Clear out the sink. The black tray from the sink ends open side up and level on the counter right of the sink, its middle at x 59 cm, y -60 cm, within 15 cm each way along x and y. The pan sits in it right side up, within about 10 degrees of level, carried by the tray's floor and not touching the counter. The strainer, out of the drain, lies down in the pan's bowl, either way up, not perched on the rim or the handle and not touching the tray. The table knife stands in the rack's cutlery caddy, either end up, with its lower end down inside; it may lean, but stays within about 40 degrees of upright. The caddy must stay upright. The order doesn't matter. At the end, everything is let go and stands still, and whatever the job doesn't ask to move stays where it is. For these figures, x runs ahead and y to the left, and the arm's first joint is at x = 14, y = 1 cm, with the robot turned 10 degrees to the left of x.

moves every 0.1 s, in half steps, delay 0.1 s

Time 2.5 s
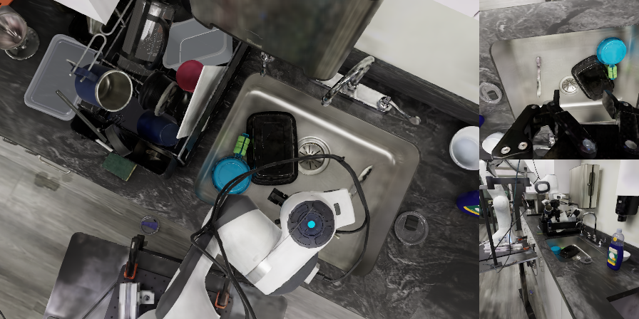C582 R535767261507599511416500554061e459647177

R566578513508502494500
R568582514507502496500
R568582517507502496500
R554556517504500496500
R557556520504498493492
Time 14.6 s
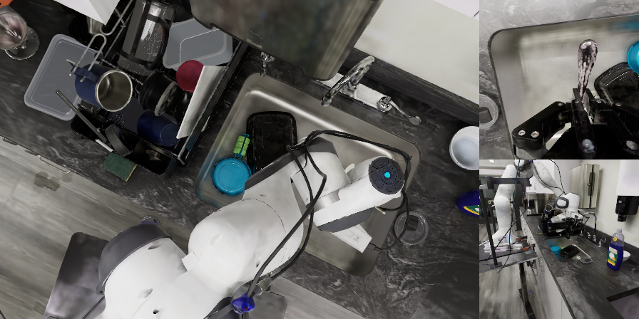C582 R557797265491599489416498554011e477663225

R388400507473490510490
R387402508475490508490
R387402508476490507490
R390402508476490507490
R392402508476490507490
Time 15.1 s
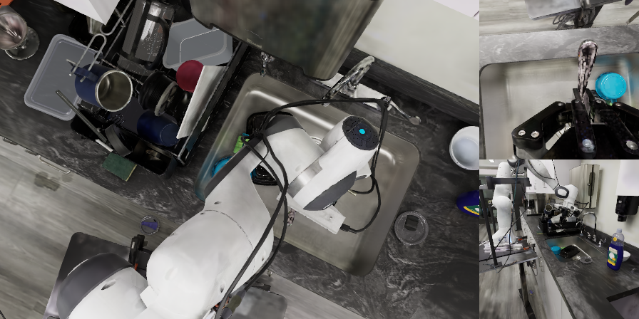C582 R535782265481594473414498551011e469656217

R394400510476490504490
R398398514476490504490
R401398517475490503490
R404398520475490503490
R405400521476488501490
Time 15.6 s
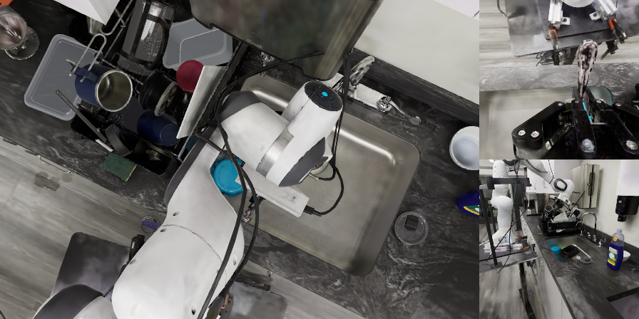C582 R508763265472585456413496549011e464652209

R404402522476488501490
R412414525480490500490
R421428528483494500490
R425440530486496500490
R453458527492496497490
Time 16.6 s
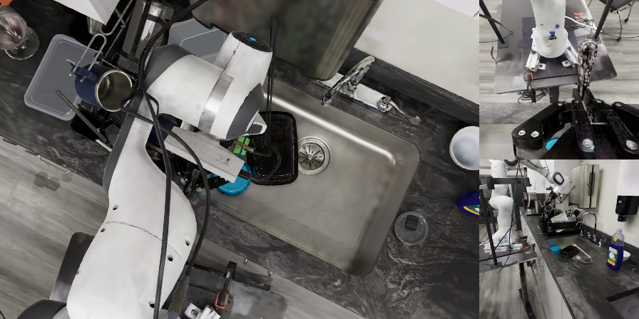C582 R474742267466570437410497544011e459651208

R438488542494498494490
R424490545493498496490
R445494541494498497490
R442498544493496496490
R436500547493498496490
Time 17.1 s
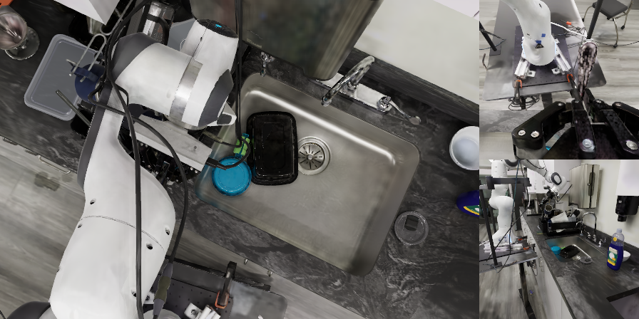C582 R462740269466567434410497544011e456651209

R425500549493498496490
R443502545496498496490
R453526547497498494490
R462550549497498494490
R470556549
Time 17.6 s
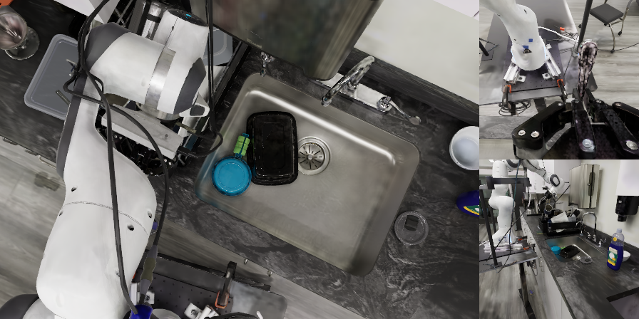C582 R449741272465564431410498544011e454653213

R484578552
R496594555503498494490
R504592552504500493490
R508598551504498496490
R511598548506496497490
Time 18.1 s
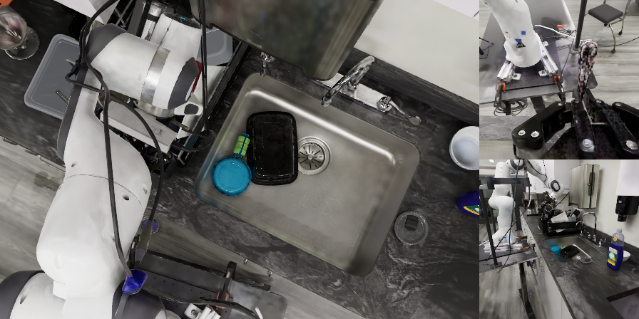C582 R445752275465562430410501545011e452656221

R513592547507496499490
R511572542508496500490
R510562541508496500490
R510554541508496500490
R510554541510496501490
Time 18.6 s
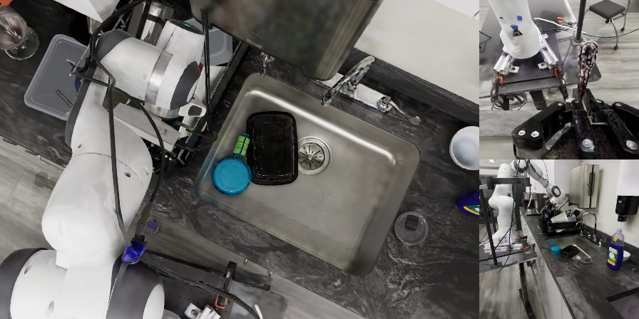C582 R446764277466562429411502545011e450660227

R508552540510496501490
R508548540508496503490
R507544538507494501490
R508540537507494501490
R508540540508494500490
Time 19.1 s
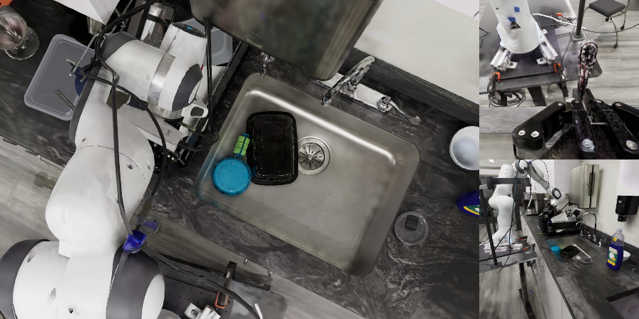C582 R447769278466562429411502545011e450662230

R507540538508496500490
R507536538510496501490
R506532537510494501525
R504528535508494503525
R503524537508494503524
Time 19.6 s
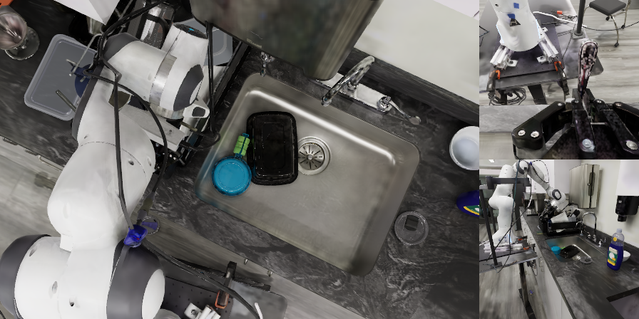C582 R447772279466562429411503545012e450663231

R504524535508496503515
R507524535510496501506
R508520528507496501500
R507514518
R504508510
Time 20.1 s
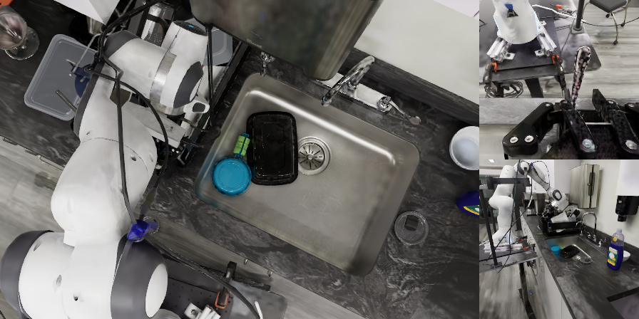C582 R447774282466564431410500544036e450664233

R503502503
hold
R501498496
R501498496
R503498494
R501498496
R501498496
R501498496
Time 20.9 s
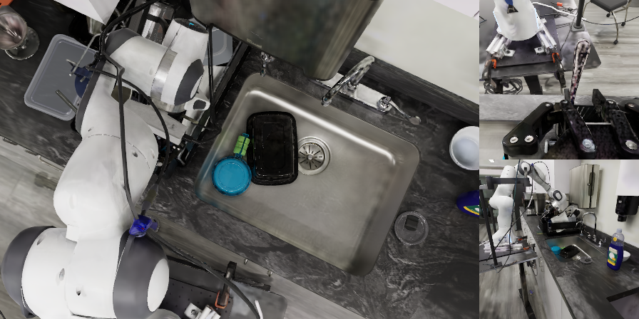C582 R448775284466564431410499543036e451665234

R501498496
R499496496
R499496496
R499496496
R499496496
R499496496
R499498496
R499498496
hold
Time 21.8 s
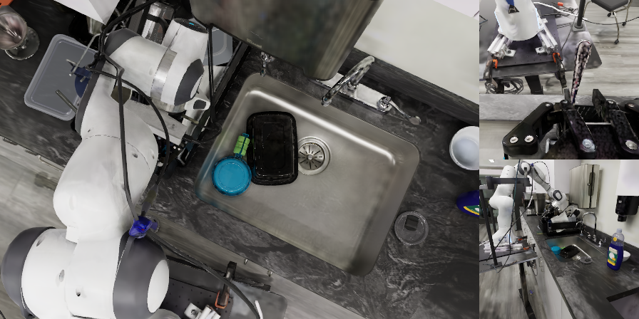C582 R448775283467564431410499543036e451665234

hold
hold
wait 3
R530482516507498499500
R559460528516494499500
R585462523527490501500
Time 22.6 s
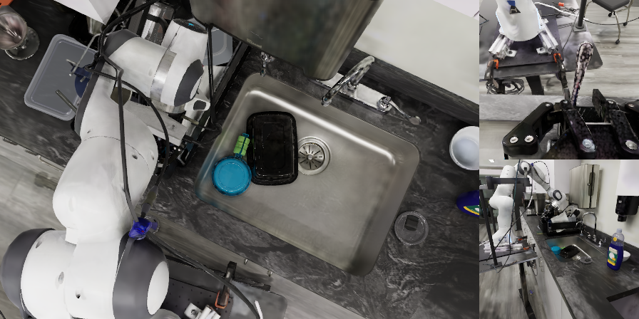C582 R449774283468565431409500542036e451664233

R599470512535488504500
R593484497535488504500
R592496485535488504500
R591504478537486506500
R582506478534486506500
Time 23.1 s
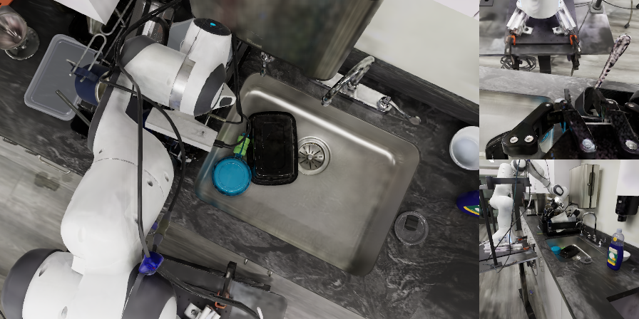C582 R466770285474578443406493534036e455659225

R582512483537486506494
R585520492540484506494
R575522496535486504495
R569536507533486504495
R565548520533486504495
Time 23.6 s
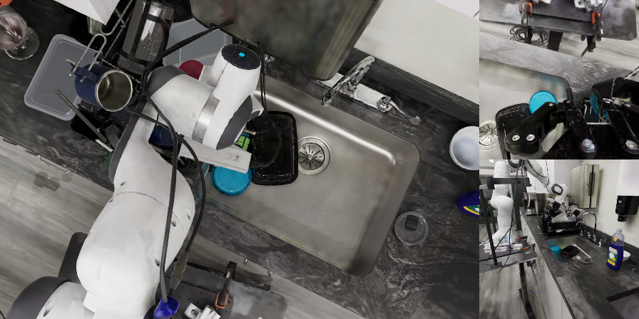C582 R481773284477588458404486524030e458654215

R565558531533486504495
R556566540530488504493
R549574550528490506493
R545582557525490506495
R535568547518492504500
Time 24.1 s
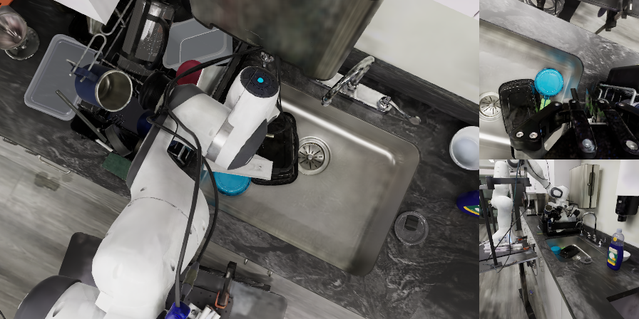C582 R492783290479595477402482512018e461654215

R535572550516494504493
R534574557518494504493
R539582565521492504494
R535568555516494504500
R537574554516494504500
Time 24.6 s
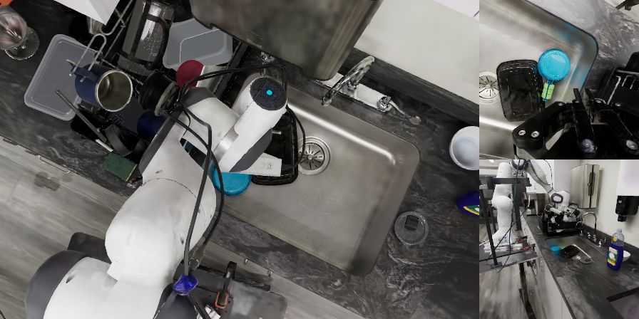C582 R496793296480597486402480505011e462658222

R537580559516494504500
R537590565517494506500
R532576552513494504500
R531584551510496504492
R528590554510496504492
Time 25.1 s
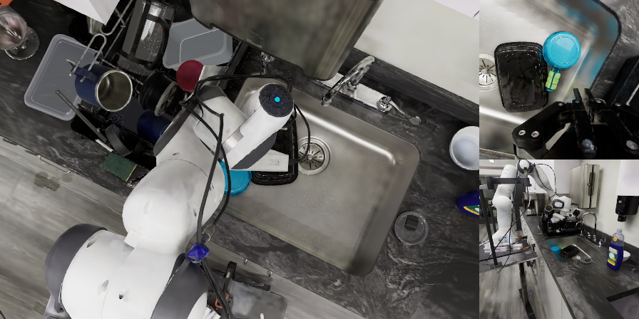C582 R501806304480598494402480499009e465665232

R528598557510496504495
R525584548507498504500
R524592547506498503500
R521596547504500504500
R520602548504500504490
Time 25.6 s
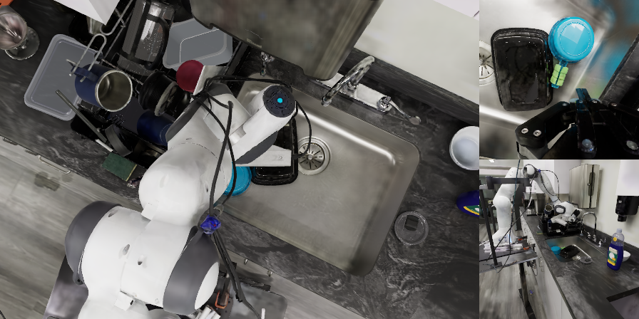C582 R503819310480598497402480497002e468673240

R518592541504500504498
R518586538504500504498
R517578534504500504500
R515570533504502504500
R514564531504502504500
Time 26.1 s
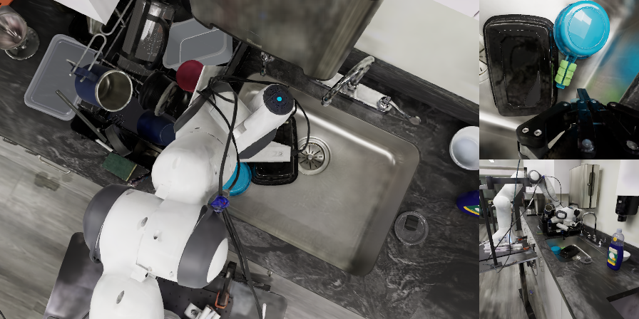C582 R504831314480598497402480496000e471682247

R513556527504502504500
R513550524503500506500
R511546523503500506500
R511544520503500506500
R510544518503502506500
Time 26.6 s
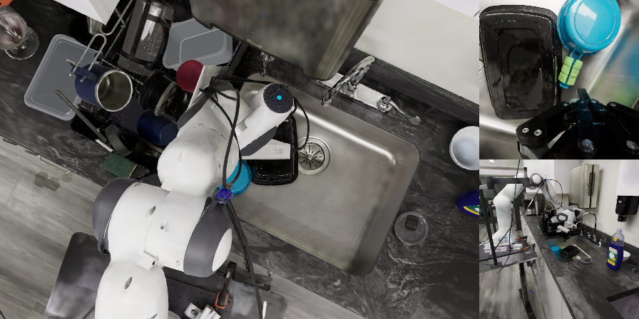C582 R505837316481598497402481496000e472688250

R510544518503502506500
R510538516504502507500
R508532514506502506500
R508528511504502504500
R508524511504502504500
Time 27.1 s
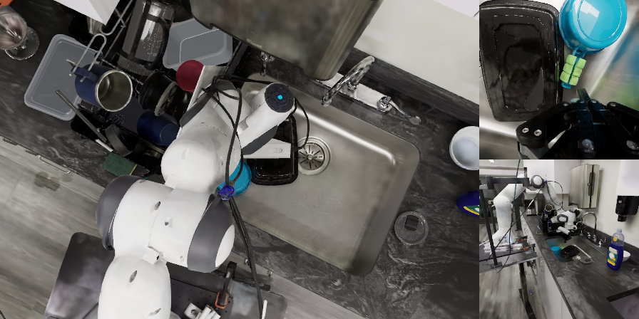C582 R505840317480598497402480496000e473690251

R507524510503500506500
R507524510503500506500
R506522508
R506516506
R501508504
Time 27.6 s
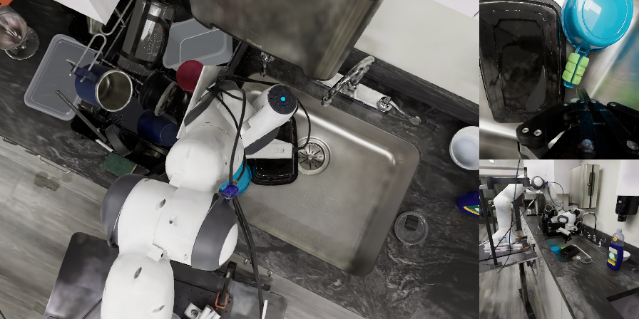C582 R506842318479598499402479496000e474692252

hold
R496496501
R494494497
R496494496
R497494494
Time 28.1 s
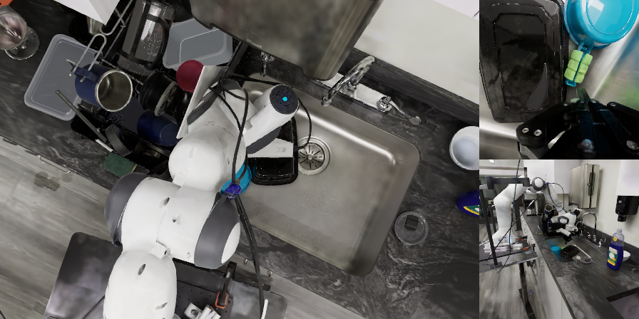C582 R506843319478598500402478496000e475694253

R497494494
R497494494
R499494496
R500494497
R500494497
R500494497
R500496497
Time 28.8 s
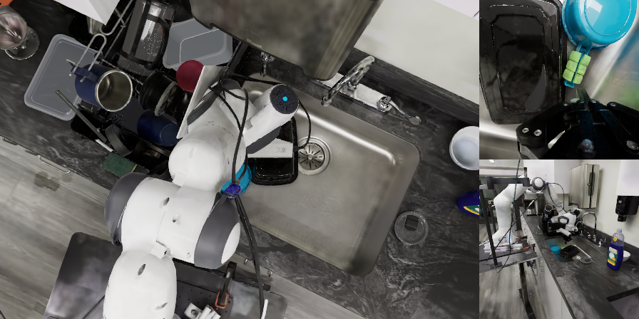C582 R506843319478597499403478496000e475694252

R501496496
R501498496
R500500494
R503518494
R504536493500502497500
R506552494
R511566497
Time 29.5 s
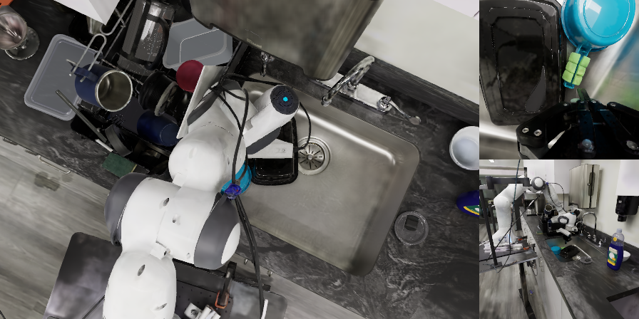C582 R506843318477597499403477496000e475694252

R537558500503510489500
R561546504503516480500
R582534506504522473500
R592524504503526469500
R598522499502530465500
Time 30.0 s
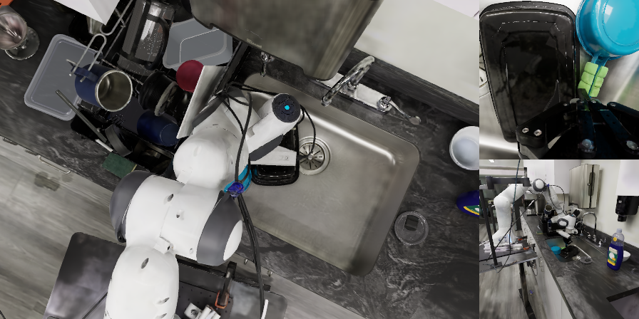C582 R513849315483599499401483503000e476697254

R599522495499530462500
R572522496499524467500
R569522493497522469500
R566520493497522469500
R568520492496522470500
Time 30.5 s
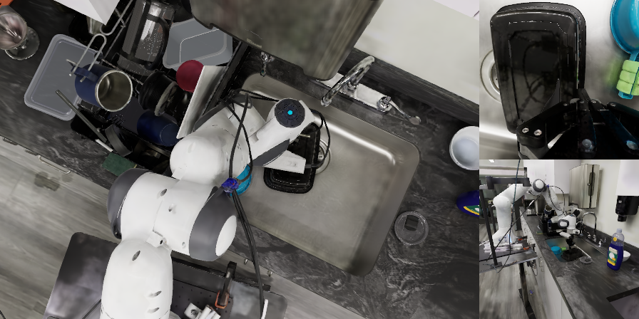C582 R528850312499600499402499518000e474699255

R552520496497516475500
R545520497497512477500
R542518500497510477500
R541518502497510477500
R538518502499508479500
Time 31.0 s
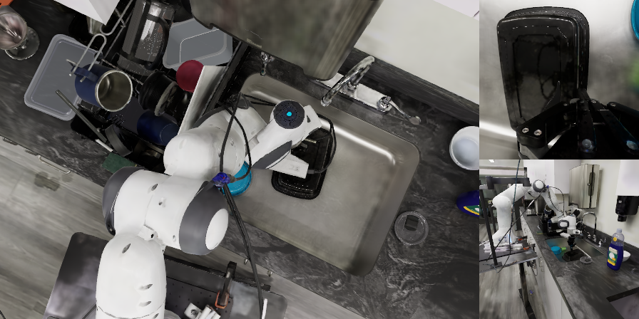C582 R536850309508600496404509527000e470702257

R535518504499508482500
R533518504499506482500
R533518507499506482500
R533518507499506482500
R527518510499504484500
